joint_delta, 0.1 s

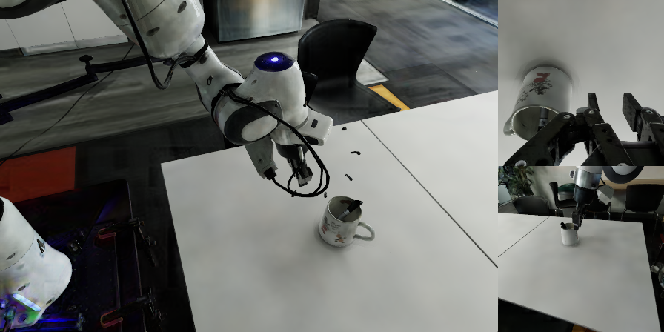R joints 6 24 -3 -126 -2 166 6, 624 35 160, 26 -1 -97, 4 100 0, 32. Camera 308 -440 766, 25 65 -72, 94 -34 1

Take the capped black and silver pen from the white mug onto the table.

R432585523661518421432501
